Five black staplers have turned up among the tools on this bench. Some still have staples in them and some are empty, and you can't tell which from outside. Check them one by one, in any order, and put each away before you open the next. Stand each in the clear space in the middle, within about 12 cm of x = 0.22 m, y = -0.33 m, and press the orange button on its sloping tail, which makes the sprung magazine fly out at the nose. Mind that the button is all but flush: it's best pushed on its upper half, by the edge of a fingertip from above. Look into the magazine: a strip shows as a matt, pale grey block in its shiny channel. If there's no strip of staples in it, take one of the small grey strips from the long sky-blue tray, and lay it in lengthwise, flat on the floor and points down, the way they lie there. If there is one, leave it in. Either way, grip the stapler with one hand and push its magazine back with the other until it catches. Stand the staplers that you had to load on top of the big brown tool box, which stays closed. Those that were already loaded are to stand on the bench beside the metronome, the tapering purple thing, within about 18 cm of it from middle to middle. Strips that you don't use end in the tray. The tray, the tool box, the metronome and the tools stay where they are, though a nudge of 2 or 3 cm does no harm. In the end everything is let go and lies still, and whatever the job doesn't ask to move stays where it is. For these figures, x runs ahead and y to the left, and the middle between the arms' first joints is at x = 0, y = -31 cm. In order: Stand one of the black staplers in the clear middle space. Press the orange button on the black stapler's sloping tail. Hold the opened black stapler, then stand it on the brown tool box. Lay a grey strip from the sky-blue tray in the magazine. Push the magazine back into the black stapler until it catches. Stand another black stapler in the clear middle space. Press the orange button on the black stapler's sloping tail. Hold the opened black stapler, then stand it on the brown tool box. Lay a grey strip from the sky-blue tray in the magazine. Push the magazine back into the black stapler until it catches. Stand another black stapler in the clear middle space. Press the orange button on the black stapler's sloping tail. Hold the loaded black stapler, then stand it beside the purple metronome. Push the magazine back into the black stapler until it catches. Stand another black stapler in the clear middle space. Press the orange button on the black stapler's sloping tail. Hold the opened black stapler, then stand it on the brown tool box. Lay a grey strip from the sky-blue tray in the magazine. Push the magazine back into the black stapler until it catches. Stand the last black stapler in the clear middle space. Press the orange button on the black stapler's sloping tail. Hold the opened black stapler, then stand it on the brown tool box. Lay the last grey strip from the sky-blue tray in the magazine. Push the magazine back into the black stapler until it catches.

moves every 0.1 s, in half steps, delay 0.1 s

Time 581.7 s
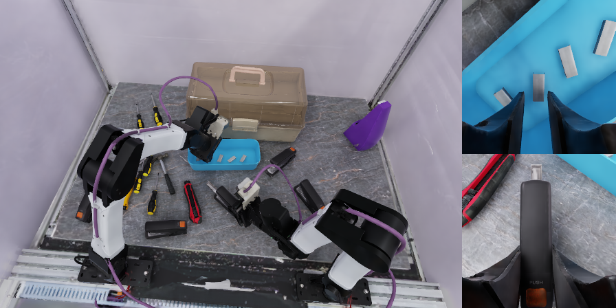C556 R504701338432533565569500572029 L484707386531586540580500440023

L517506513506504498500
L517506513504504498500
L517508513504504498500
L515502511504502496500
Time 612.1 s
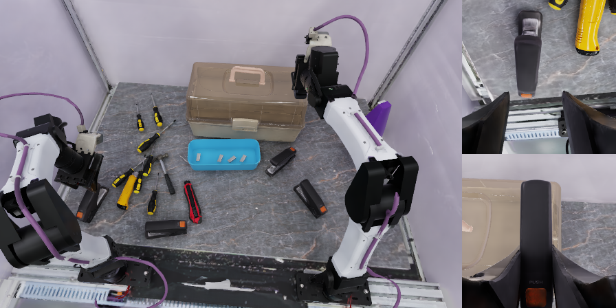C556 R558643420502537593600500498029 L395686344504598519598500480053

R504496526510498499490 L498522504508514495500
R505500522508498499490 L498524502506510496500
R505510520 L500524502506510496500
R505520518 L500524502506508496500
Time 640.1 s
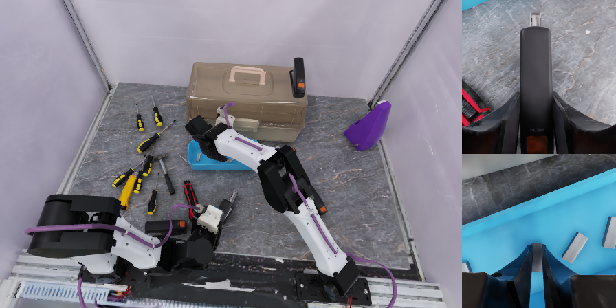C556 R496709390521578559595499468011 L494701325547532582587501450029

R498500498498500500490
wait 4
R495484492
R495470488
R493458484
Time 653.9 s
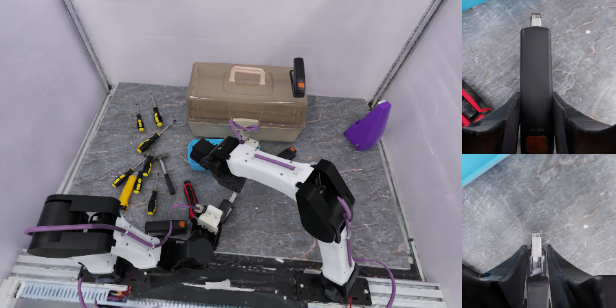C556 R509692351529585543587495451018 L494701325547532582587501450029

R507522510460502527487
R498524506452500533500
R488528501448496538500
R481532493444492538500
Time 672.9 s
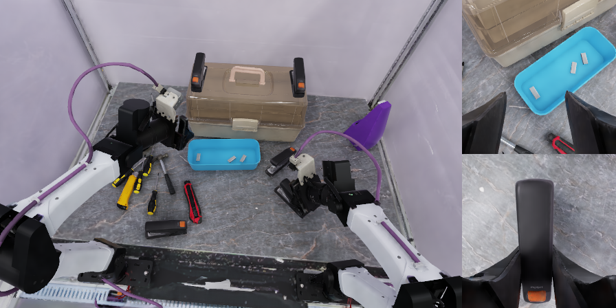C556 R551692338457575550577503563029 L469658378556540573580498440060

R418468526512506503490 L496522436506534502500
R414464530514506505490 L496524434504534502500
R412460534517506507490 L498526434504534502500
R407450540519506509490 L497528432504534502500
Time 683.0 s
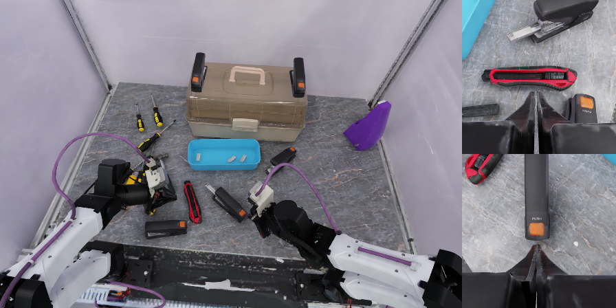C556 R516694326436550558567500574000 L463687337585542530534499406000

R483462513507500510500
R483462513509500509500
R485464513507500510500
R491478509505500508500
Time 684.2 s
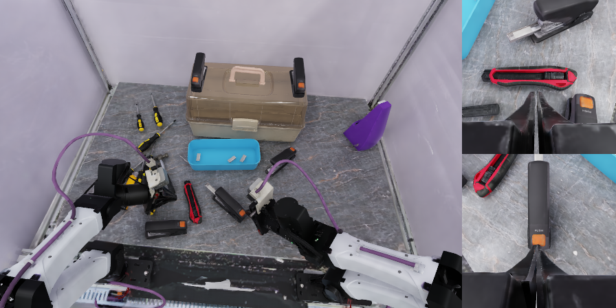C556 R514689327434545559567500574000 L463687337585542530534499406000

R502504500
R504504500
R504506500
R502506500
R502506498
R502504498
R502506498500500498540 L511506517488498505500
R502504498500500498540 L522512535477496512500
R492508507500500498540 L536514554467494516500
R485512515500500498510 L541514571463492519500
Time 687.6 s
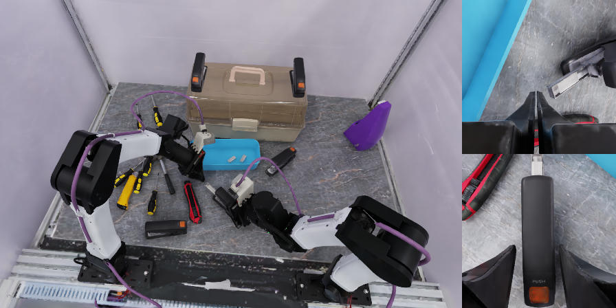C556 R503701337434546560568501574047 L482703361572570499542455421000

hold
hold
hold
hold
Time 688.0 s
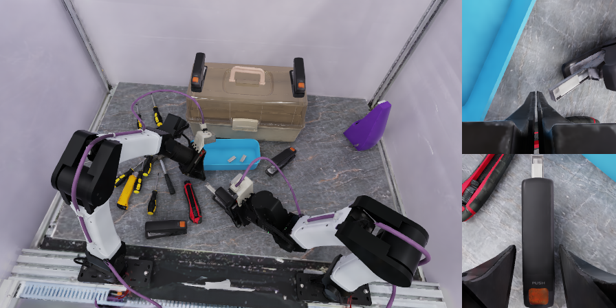C556 R503701337434546560567500574047 L483703362572570499542456421000

R502502502498500500460
R502502500498500500460
R500502500498500500465
R500502498498500500472
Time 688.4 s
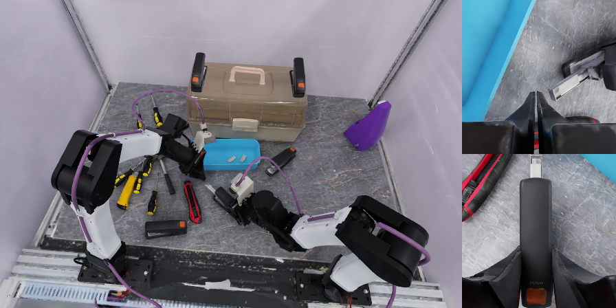C556 R503701337434546560568500574029 L483703362572570499542456421000

R500502498498500500472 L511502491
R500502498498500500472 L525504484
L540506469
L545508459
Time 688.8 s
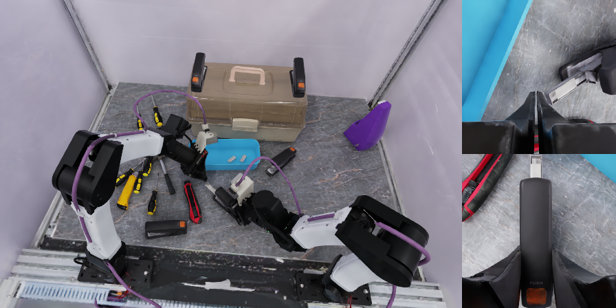C556 R503701337434546560568500574029 L485703361572570499541456420000

L543510451
L539508447
L531502454
L525494460
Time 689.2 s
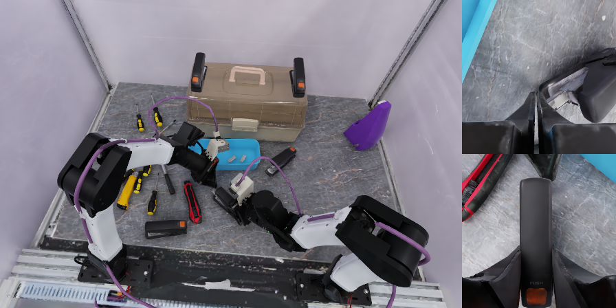C556 R503701337434546560568500574029 L493705355571570498541456420000

L520492467
L518490467
L510490473
L503490480
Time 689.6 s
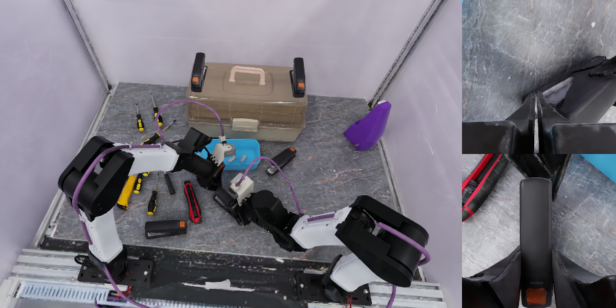C556 R503701337434546560568500574029 L498705352571570499542457420000

L497492478
L493494482
L491494483
L491494483
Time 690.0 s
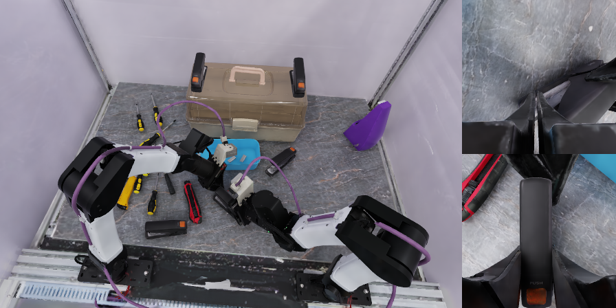C556 R503701337434546560567500574029 L499705352571570500543457420000

L474492500
L459492517
L447478516494502500500
L443462512
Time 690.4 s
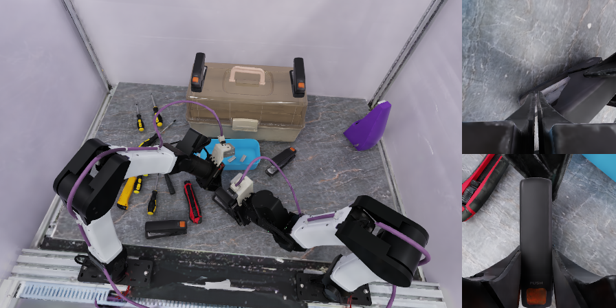C556 R503701337434546559567500574029 L496704352571570501543457421000

L450448507
L464440506504506496500
L479450511504506496500
L481460509502504496500
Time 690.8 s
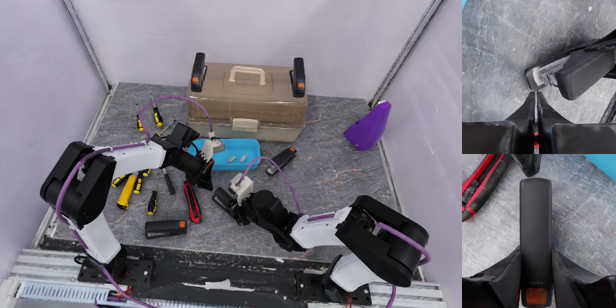C556 R503701337434546559567500574029 L489699351571571499544455422000

L485466509
L485466509
L487464513506504496500
L489462515506504496500
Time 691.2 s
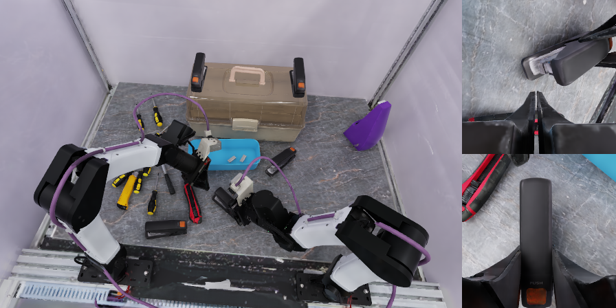C556 R503701337434546560567501574029 L486697350570571498544454423000

L491464515506504496500
L491464515506502496500
L491468515506502496500
L493474517506502496500
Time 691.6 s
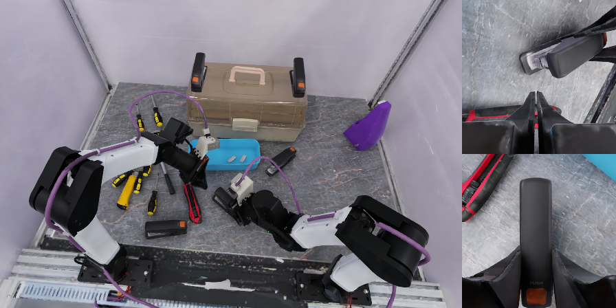C556 R503701337434546560567501574029 L485694350570571498544455422000

L497478518506502496500
L499480520506502496500
L499480520506502496500
L499480520506502496500
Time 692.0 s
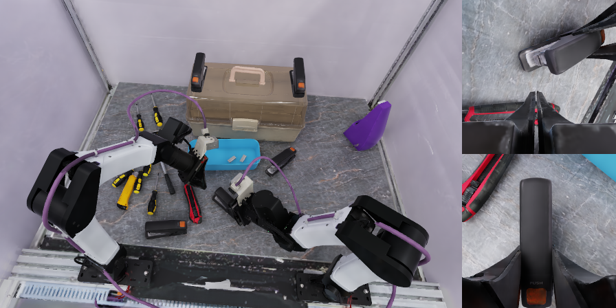C556 R503701337434546560567501574029 L485693349570571498544455422000

L499484518506502496500
L501492508
L500500500
hold
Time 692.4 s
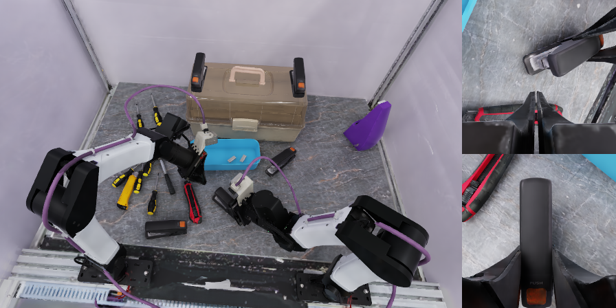C556 R503701337434546560567501574029 L485691352571570499542456421000

hold
hold
hold
L499502488498500500540
L498502476498500500540
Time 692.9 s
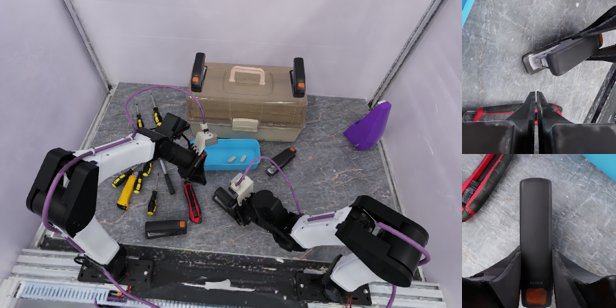C556 R503701337434546560567501574029 L485691352572570499542456420004

L498502464498500500540
L497504452498500500516
R500472498 L489506451499504508512
R500444498 L489508455499508514505
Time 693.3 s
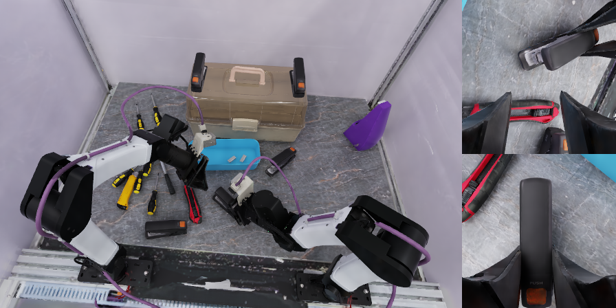C556 R503701337435546560568500574029 L484689349572569500541457420051

R516422501500502500490 L485512461499510518500
R525402508504504504490 L480516465499510522500
R531394516505508508490 L478512471501510522500
R546412521507510508490 L478506475503512522500
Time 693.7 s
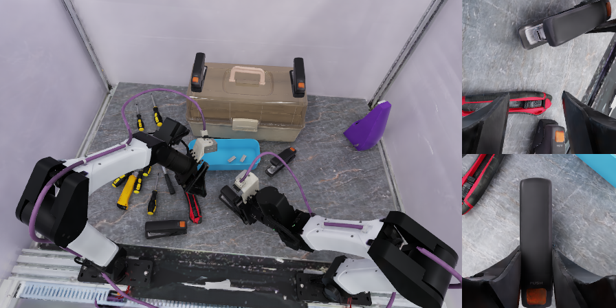C556 R509695336439550561570499571029 L483690344569573495540457419053

R557428520505512508490 L481500479505512522500
R567444519505514508490 L481498479507512522500
R547458511505506508490 L483500483507510518500
R547462507507504508490 L481502481507510518500
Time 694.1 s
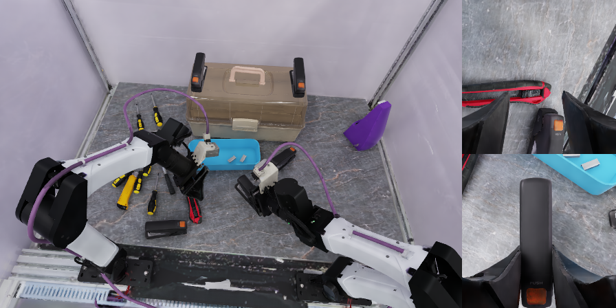C556 R521687340447549569579499561029 L481689342563577492538461416053

R550470503504502506490 L481502483507510520500
R565470506504504506490 L481500481507510520500
R547466507506502506490 L485500485507508518500
R542466505508500505490 L483500485507508518500
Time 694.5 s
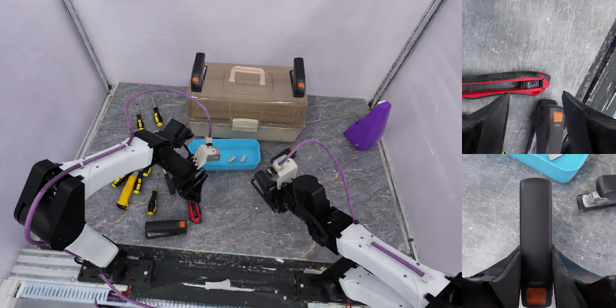C556 R534684342455549574585500552029 L479689339558581491537464414053

R544470505506498506490 L481500483507510520500
R559466508506502506490 L479500481507512522500
R545466509508500505490 L481500485505510518500
R538464505508496505490 L479500485505508520500
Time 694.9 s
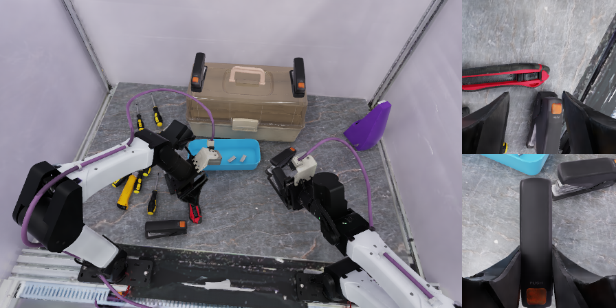C556 R546683344463550578590500543029 L477689337553584490535467412053

R539460507510496505490 L479500485507508520500
R555454514513500507490 L479500481507510522500
R539450517514496505490 L481500483507508520500
R535444520516494505490 L479498485507508520500
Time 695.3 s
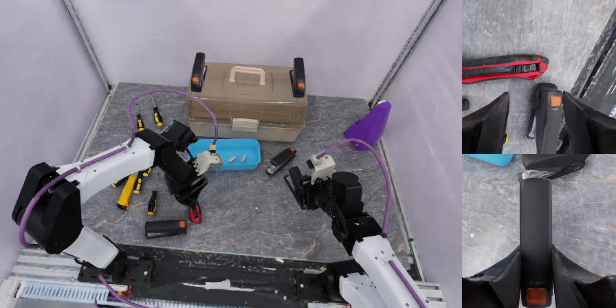C556 R558683344471552580594501534029 L476688335548587489533470410053

R538438522518492505490 L477500486507508520500
R552428529520496505490 L477498484507510522500
R540430529522494502490 L479500485507508520500
R534432532520492501490 L479498485507510520500
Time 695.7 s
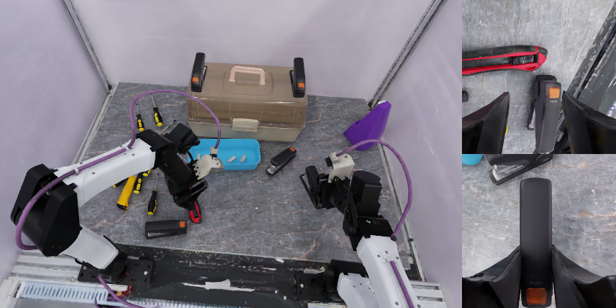C556 R570682345478553582597503525029 L474688333542590488531473409053

R538436531520492501490 L477500486509508519500
R555436536520496501490 L475498484509510521500
R546436535522496499490 L479498485509508519500
R543438537522492499490 L477498486507508520500
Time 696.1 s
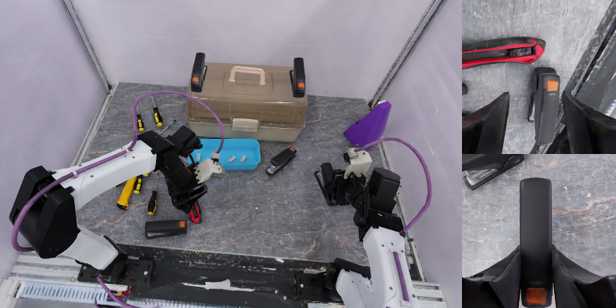C556 R581681346484554583599504516029 L473688331536593488529477407053

R547438541524492496490 L475500486507508522500
R563438548524496496490 L473498486509508521500
R551438545524496494490 L477498488509508519500
R550438553528494492490 L475498488509508519500
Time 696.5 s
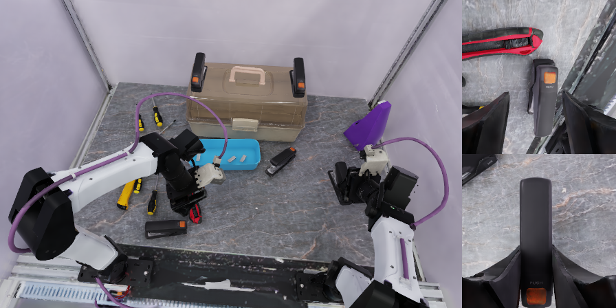C556 R591682347490556582599506508029 L471687329530595489527480406053

R556438560530494492490 L475500486509508521500
R573442565529496490490 L473500484510508523500
R562440560529496490490 L475498488509506519500
R559442566529494488490 L473500488509506521500
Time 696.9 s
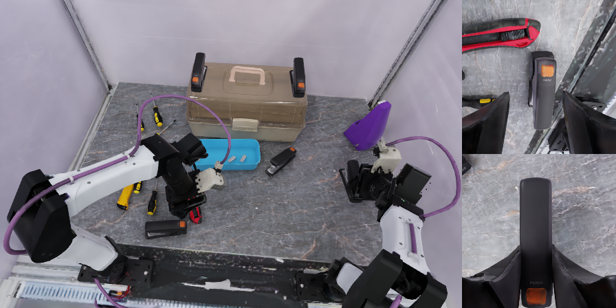C556 R601683350495557582600507501029 L469687327524597490524484404053

R559448572531494486490 L471500488509506521500
R574456579529496486490 L471502484510506523500
R561454568529496486490 L473502486507504522500
R561456572529496486490 L471502486509504521500
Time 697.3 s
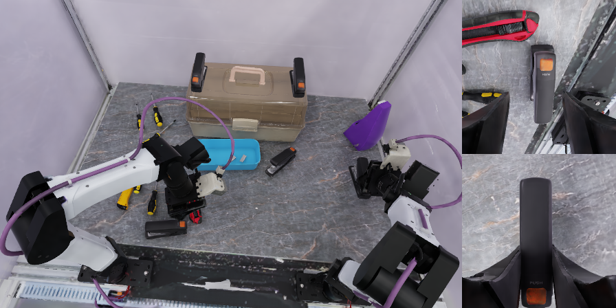C556 R610687355499557582600508496029 L468686325519598492520488403053

R565458578531496484490 L469504484510502523500
R578468585529500484490 L467504480510504525500
R565466574527498484490 L467506482508502524500
R557476566527498484490 L467512484508500524500
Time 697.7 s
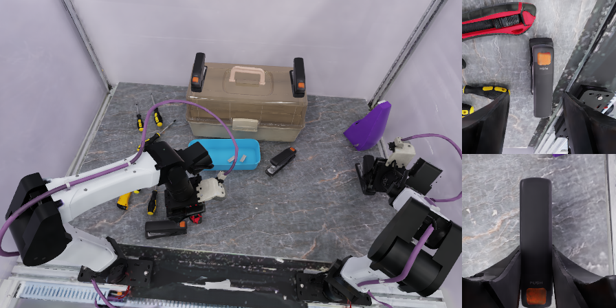C556 R618692361502556583599507493029 L467686324513599495517493402053

R550480563527498484490 L467516486507498522500
R548488561527498484490 L467518486505498520500
R546490557525498486490 L467520484505498520500
R538470554527498486490 L467520486503498518500
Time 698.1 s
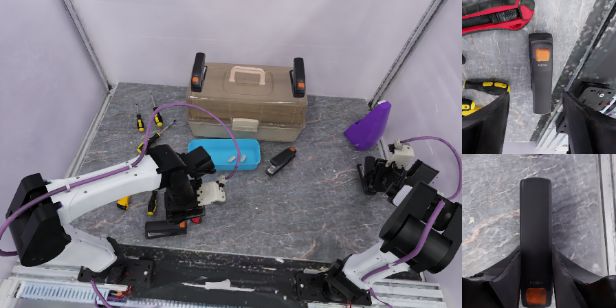C556 R623699364504556583599506491029 L466686323510599497516495401053

R529468546525496486490 L469520486505500518500
R521474537521496491490 L471522488505500518500
R516482531520496493490 L471522488505500518500
R512488527518496495490 L471520490505498516500
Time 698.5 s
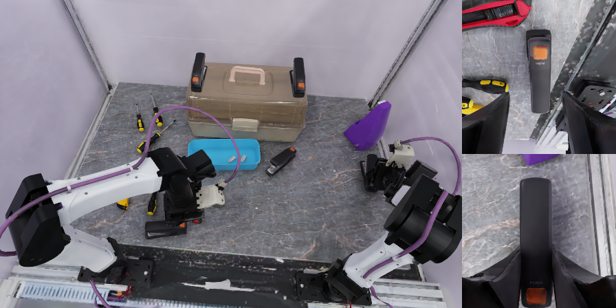C556 R626701367507552585600502491029 L465687322507600497515496401053

R508490524516496495490 L471520490505498516500
R503492520514494497490 L473520492505498516500
R499498514512494497490 L475520492505498516500
R497502512510494499490 L475520492505498514500
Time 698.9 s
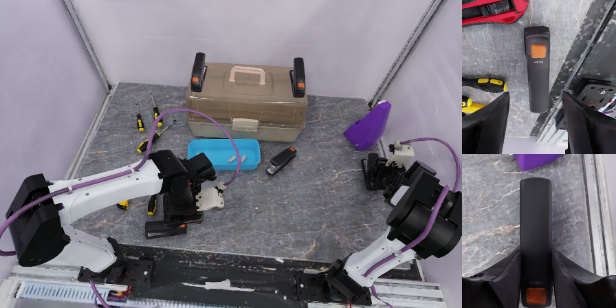C556 R628701369508549587600500490029 L464688321505600497515497401053

R495502508508494501490 L476518494505498514500
R492502507506494502490 L478518494505498514500
R490502505504494504490 L480516495505498512500
R490502503504494504490 L480514495505498512500
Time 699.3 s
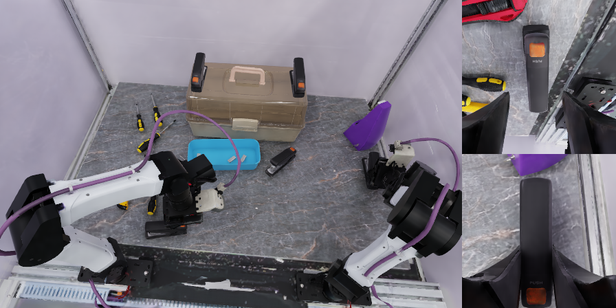C556 R628701370509547588600499490029 L464689320504600497515497401053

R490502503504494504490 L480514497505498512500
R490502503504494504490 L482512497505498510500
R490502503504494504490 L490508499502498506500
R490502503 L496504500
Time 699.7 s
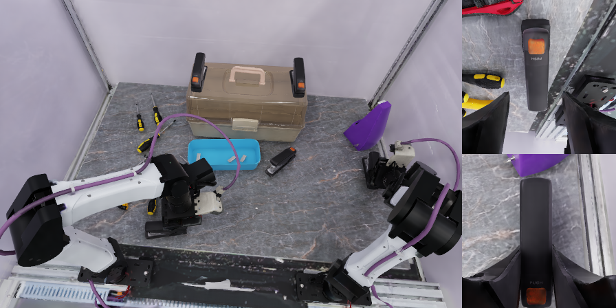C556 R629701370508546588600500491029 L461690320499600499515499401053

R490504503 L500500502
R490504501
R490504499
R490504499
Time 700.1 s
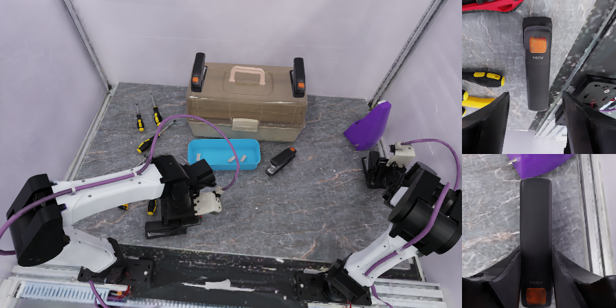C556 R629701371507545589600500492029 L461690320498600499516500401053

R490504499
R492504499498500502532 L498508498
R494504498498500502532 L496518496
R496504498498500502530 L492528497
R502494504 L490534497
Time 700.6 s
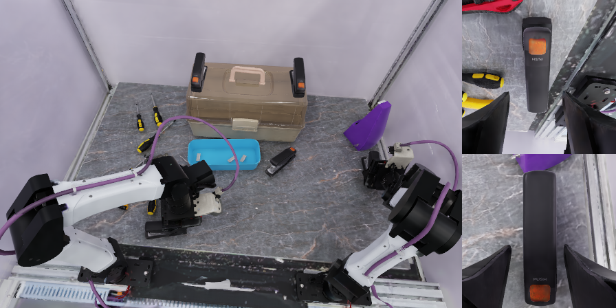C556 R627703370506546588600502492059 L460692319498600499516499401053

R506468496 L488538499
R507446485 L488542501
R506424474504502496500 L490536503
R508410471505500492500 L494528506
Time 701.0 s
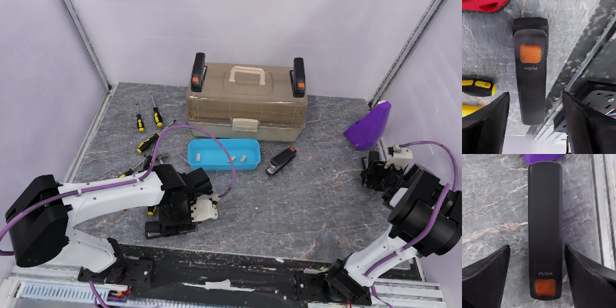C556 R626702368505548588600504493060 L458698318497600498516499401053

R508418471505500492500 L497520508
R504440474 L497516508
R504456478 L496514506
R507460481 L496510506
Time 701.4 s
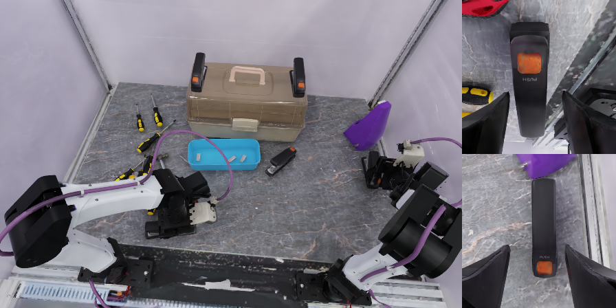C556 R626692364505546589600504492060 L457702318498600499516499401053

R509458485501500492500 L496510506
R513454491503500490500 L494508506
R514452493505500488500 L494508506
R516450495505498488500 L494508504
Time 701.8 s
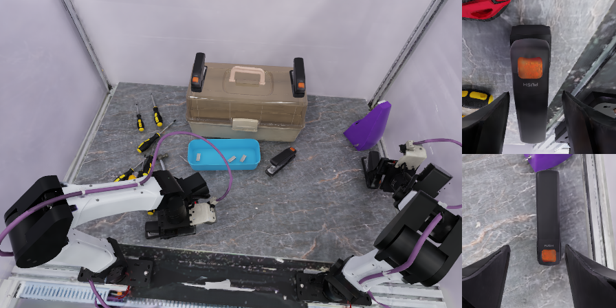C556 R624690361504548588599507492060 L457703318498600499516499401053

R518448497505498488500 L494508504
R518450499507498485500 L494506504
R520454503507498485500 L494504504
R520458507507498485500 L496502504
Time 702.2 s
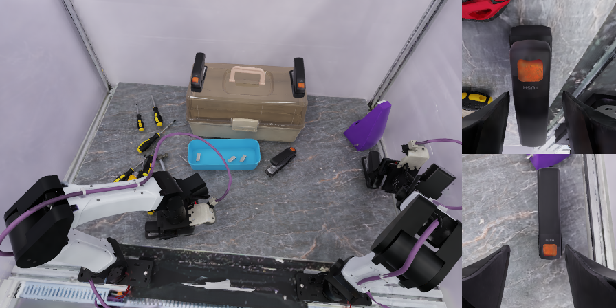C556 R624688360504549587599507492060 L456704318499600499516500401053

R520462507507500485500 L496502504
R521460509507500485500 L496500504
R523460508507500483500 L496500504
R521462509507500485500 L496500502
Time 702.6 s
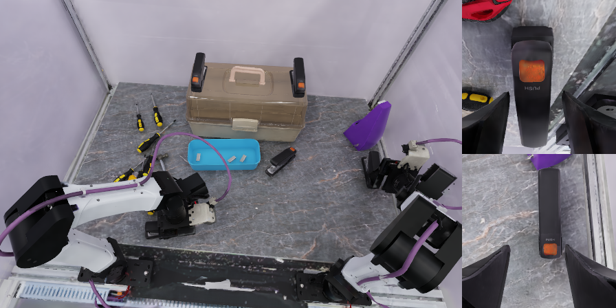C556 R624687360504548587599507492060 L456704318499600499516500401053

R516474505505500490500
R508490501
hold
hold
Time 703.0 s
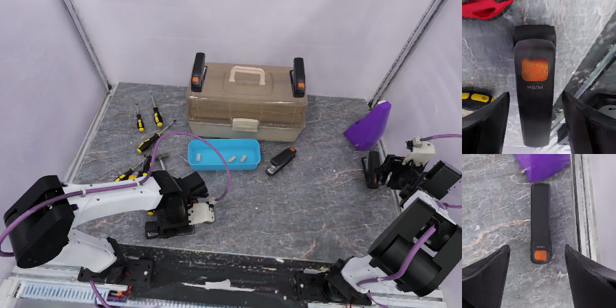C556 R627683361506545589600501493060 L456704319499600499515500401053

hold
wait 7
R485504493500496500500 L498500500500500500460
R471504486500490500500 L500500500500500500460
R456504479500486500500 L500500500500500500460
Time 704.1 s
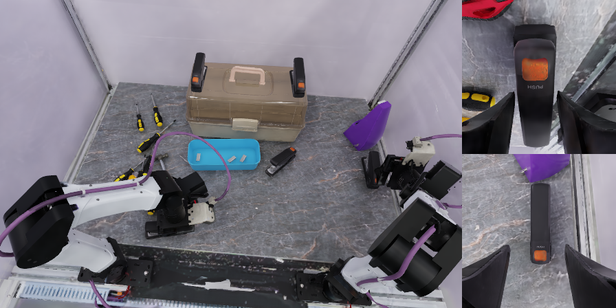C556 R627683361506545589600501493060 L456704319499600500515500401035

R442506472500480502500 L500500500500500500472
R427510465498476502500 L500500500500500500472
R419514461496472504500 L500500500500500500472
R411518458496470504500 L500476500
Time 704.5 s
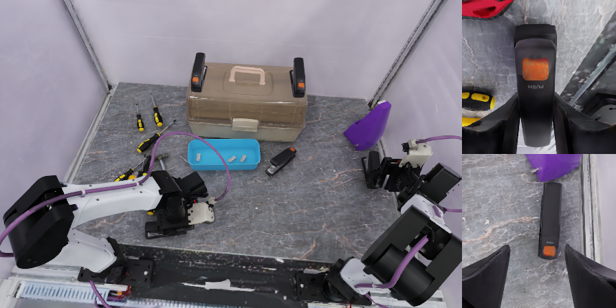C556 R621681358501544590600499499060 L456704319499600500515500401029

R409520456496468506500 L500452500
R407522454494468506500 L502426500
R405524454495466508500 L506402504
R405522456495466508500 L512392505502504500490
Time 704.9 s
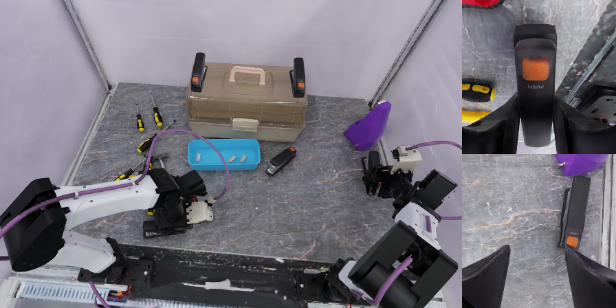C556 R612680353492544589599497511060 L456699318499600500515500401029

R405524456495466508500 L510390503500508502490
R419524465495472508500 L504414498496510504490
R419526463495472510500 L514428501496520506490
R415526460495472510500 L530438504496530506490
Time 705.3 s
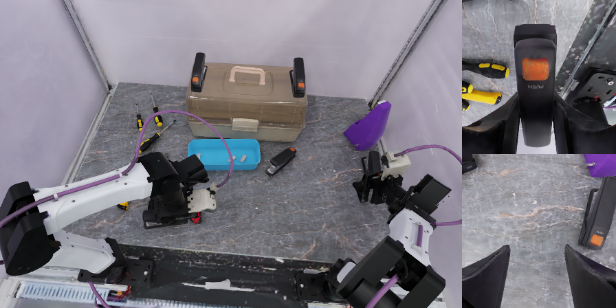C556 R603680349481544588597496522060 L458686321501600502514501401029

R409526456495470510500 L557450514496540506490
R407522454495470510500 L578462525498548504490
R421522461495474510500 L566476522498540504490
R423524461493474511500 L570482523500542502490
